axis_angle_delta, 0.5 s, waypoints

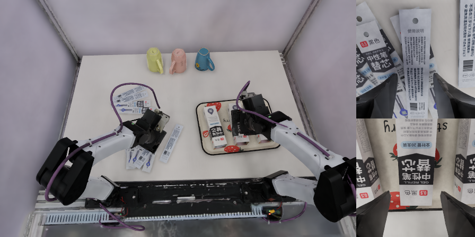R 244 -233 86, 48 2 -88, 4 -100 1, 72. L 215 161 28, 32 -15 -94, -55 -83 -5, 48. Camera -115 39 907, 46 0 -89, -3 -100 -1

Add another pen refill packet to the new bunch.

right position: 0.0 0.0 0.0; gripper: 7.3
left position: -0.2 0.2 -0.5; rotation: 0.59 0.81 -0.01 1.0; gripper: 4.7
